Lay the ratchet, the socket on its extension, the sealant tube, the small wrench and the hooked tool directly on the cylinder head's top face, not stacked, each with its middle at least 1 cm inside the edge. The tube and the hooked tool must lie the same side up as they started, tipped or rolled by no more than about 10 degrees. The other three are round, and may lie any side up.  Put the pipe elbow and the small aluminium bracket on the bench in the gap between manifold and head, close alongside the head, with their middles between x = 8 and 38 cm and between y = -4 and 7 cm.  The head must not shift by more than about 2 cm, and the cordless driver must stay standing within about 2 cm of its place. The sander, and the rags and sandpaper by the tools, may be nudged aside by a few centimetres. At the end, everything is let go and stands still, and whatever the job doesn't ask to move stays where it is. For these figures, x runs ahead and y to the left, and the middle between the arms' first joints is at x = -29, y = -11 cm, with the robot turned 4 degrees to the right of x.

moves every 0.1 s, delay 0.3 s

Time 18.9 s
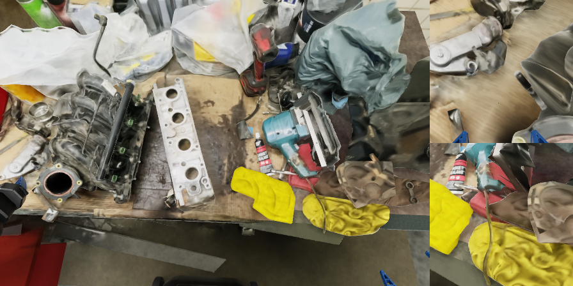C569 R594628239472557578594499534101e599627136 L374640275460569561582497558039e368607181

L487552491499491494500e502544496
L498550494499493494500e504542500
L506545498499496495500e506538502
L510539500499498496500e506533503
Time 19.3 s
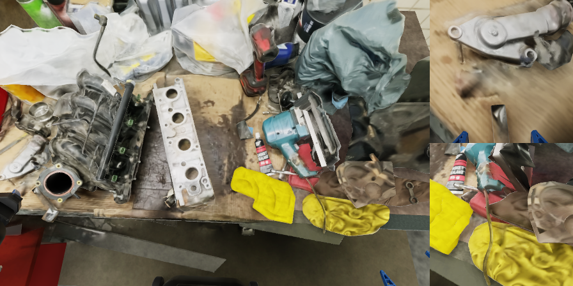C569 R594628239472557578594499534101e599627136 L362660270455572553570492571039e367624177

L512532501499499496500e506527504
L512523501499499497500e505520504
L508513501e503511503
L504505501e502505500
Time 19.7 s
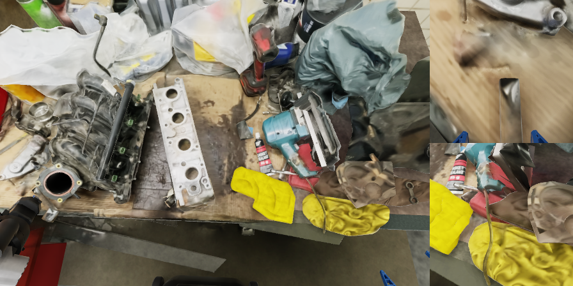C569 R594628239472557578594499534101e599627136 L365676269457575550566489574039e369637177

hold
hold
hold
hold
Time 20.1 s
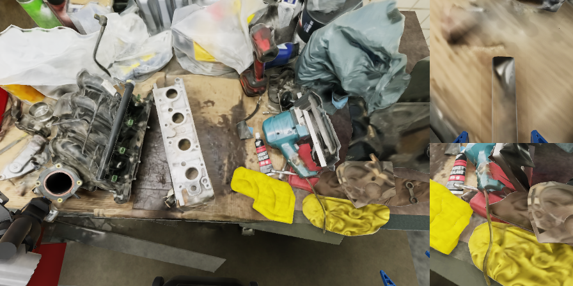C569 R594628239472557578594499534101e599627136 L367679269458576549566488575039e370641178

L502500500
L503500499
L504500498
L504500498e497490497
L503500498e496487497
L501501498
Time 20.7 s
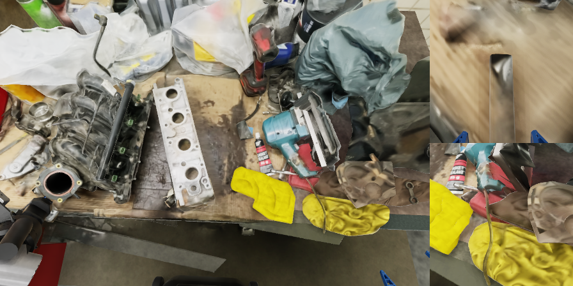C569 R594628239472557578594499534101e599627136 L368679269458576549566488574039e370641178

L501502499
L501503499500499500500
L501503500
L500503501e498491499
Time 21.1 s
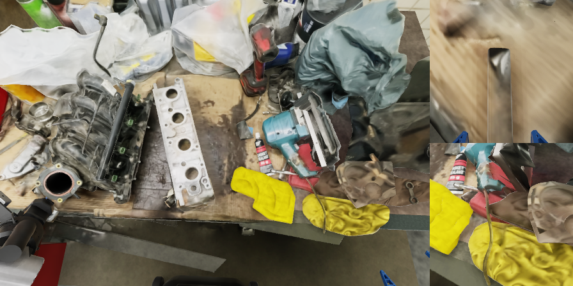C569 R594628239472557578594499534101e599627136 L369679269458576549566488575039e369638178

L499503502e497490498
L497505500
L498505500
L498504501
